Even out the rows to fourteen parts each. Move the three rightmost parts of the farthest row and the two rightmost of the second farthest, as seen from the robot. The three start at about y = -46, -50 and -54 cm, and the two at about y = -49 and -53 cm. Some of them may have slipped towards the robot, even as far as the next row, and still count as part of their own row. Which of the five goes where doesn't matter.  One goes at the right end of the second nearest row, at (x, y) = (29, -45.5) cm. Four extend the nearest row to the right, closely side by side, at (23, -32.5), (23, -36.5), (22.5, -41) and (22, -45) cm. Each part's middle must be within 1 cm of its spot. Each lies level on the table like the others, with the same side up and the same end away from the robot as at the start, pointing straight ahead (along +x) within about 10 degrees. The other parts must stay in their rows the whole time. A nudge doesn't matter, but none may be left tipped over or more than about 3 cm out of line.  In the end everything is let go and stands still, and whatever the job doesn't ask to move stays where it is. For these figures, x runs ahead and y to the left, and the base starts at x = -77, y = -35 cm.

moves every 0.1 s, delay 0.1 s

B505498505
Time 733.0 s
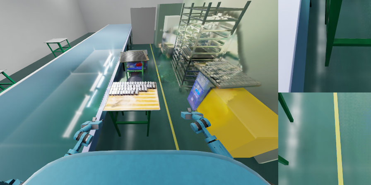C543 R603694382501568573600499500072e609653253 L394704368498567574600500502072e391656236 E500543

R503500500 L503499500 B509496510
R503499500 L503498500 B514494514
R504499500 L503498500 B517492516
R504500500 L503498500 B518492518
R502500500 L502499500 B518491518
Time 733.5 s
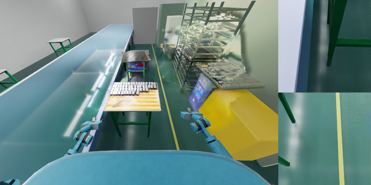C543 R602691384500568573600499501072e609650254 L393702369498567574600500503072e391654237 E500543

B517492519
B517491519
B517492519
B518491519
B518492518
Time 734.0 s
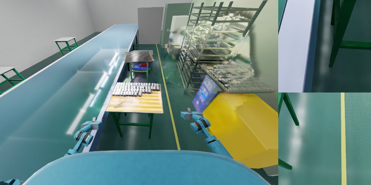C543 R605695386501568573600499500072e611654255 L396705371498567574600500502072e393657240 E500543

B518491518
B517491518
B517491519
B517492519
B518492519
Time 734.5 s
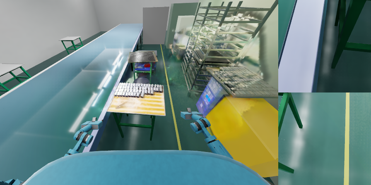C543 R606695387500568573600499501072e613654257 L397705369497567574600500504072e395657238 E500543

B518492518
B518491518
B517491518
B517491519
B517491519
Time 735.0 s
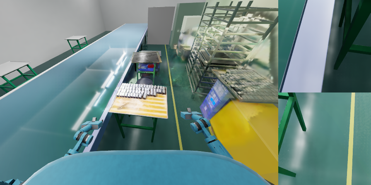C543 R603694387500568573600499501072e610654257 L394705372498567574600500503072e392657240 E500543

B517492519
B518492519
B518492518
B518491518
B517491518
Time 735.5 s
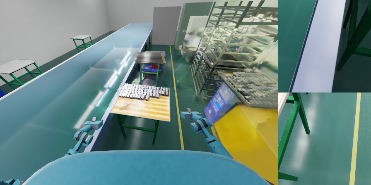C543 R606695387501568573600499500072e612654257 L397705373498567574600500502072e394657241 E500543

B517491518
B517491519
B517492519
B517491519
B517491519
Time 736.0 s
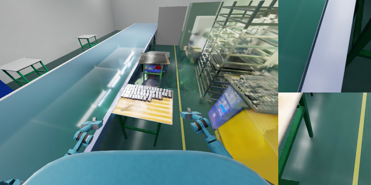C543 R604695383502568573600499499072e608655253 L394706372499567574600500501072e389658240 E500543

B517491518
B517491518
B518492518
B518492519
B518492519
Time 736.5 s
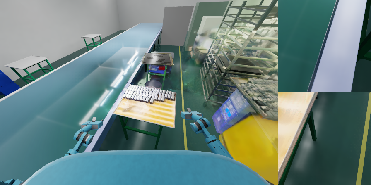C543 R603693387500568573600499500072e609652257 L394703372498567574600500503072e391655240 E500543

B517491519
B517491519
B517491518
B517491518
B517491518
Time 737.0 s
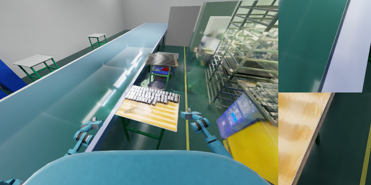C543 R608693384502568573600499498072e612652254 L399703373499567574600500501072e394655241 E500543

B517491519
B517491519
B517491519
B517492519
B517492518
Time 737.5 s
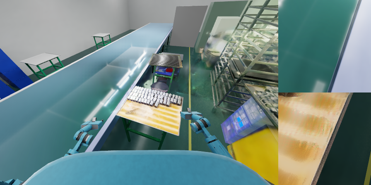C543 R601697385500568573600499500072e608656255 L392707370498567574600500503072e389659238 E500543

B517492518
B517491518
B517491519
B517491519
B517491519
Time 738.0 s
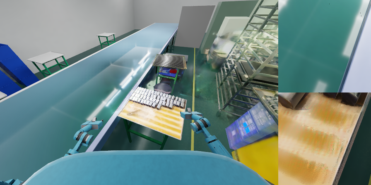C543 R601692388500568573600499500072e607652258 L392703372498567574600500503072e389655241 E500543

B517491519
B517491518
B517491518
B517491518
B517492518
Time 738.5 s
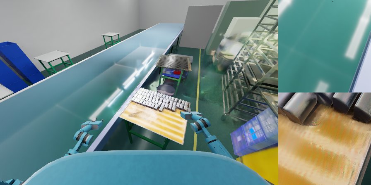C544 R605696383501568573600499500072e612656253 L396707368498567574600500503072e393659236 E500543

B517492519
B517492519
B517492519
B518492519
B518493519
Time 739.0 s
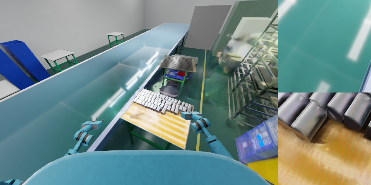C543 R604696387500568573600499501072e611655257 L396707371498567574600500503072e393659239 E500543

B518493518
B518493518
B518493518
B518493518
B518493519
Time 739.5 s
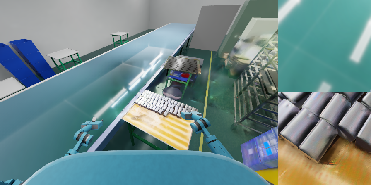C543 R601697385500568573600499501072e608656256 L392707369498567574600500503072e390659238 E500543

B518493519
B518493519
B518494519
B518494518
B518494518
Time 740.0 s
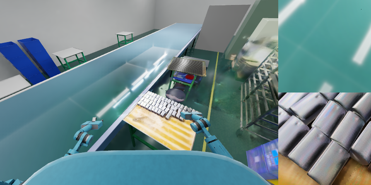C543 R605694386501568573600499500072e610653256 L396704372498567574600500502072e392656240 E500543

B518493518
B518493518
B518493519
B518493519
B518493519
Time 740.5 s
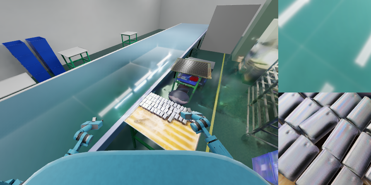C543 R603694385501568573600499500072e609654255 L394705371498567574600500502072e390657240 E500543

B518493519
B518493519
B518493518
B519493518
B519493518
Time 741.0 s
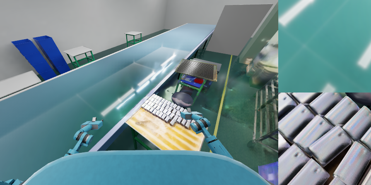C543 R605698384500568573600499501072e612657254 L396708368498567574600500503072e393660236 E500543

B519493519
B518493519
B513495514
B509497508
hold
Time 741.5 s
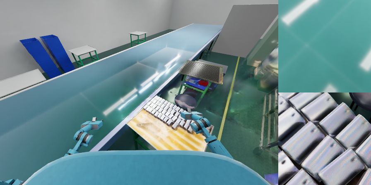C543 R603695385501568573600499499072e608654254 L394705371499567574600500502072e390657240 E500543

hold
hold
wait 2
R506498498499502501500e504499500
R521493493498507505500e513498499
R539485486496512509500e524496497
